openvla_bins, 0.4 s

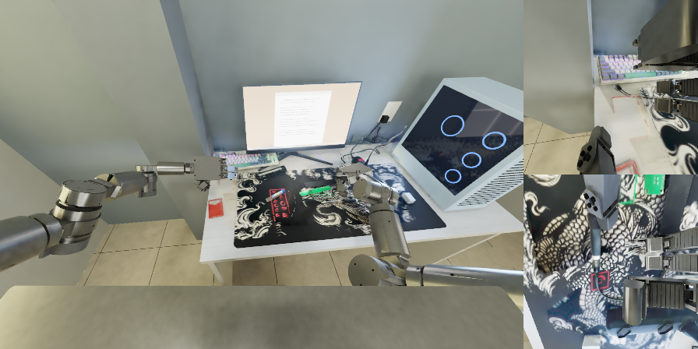R 399 69 845, 10 83 55, -47 52 -71, 61, tips -59 -58 142, -77 -129 143, -52 -146 140, -6 -90 64. L -203 17 824, -23 34 91, 82 -43 37, 94, tips -60 62 142, -80 166 130, -58 193 128, -11 105 32. Base. Camera 686, 1 -69 -72

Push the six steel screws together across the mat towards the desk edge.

128 129 127 128 128 128 126 128 128 128 128 128 128 128 128 128 128 128 128 128 128 128 128 128 128 189 128 128 128 128 128 128 128 128 128 128 128 128 128 128 128
